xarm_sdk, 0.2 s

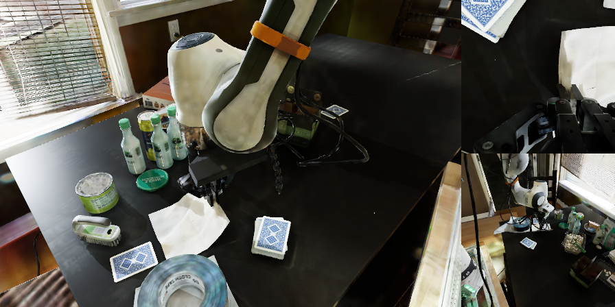R 519 165 74, 0 -3 -100, 42 91 -3, 9. Camera 200 500 546, 49 -63 -60, -80 -59 -4
arm.set_servo_cartesian([518.8, 165.3, 74.2, -178.5, 0.6, 155.3])
arm.set_gripper_position(83)

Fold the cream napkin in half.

arm.set_servo_cartesian([534.2, 201.2, 104.4, -179.2, -0.2, 155.1])
arm.set_gripper_position(0)
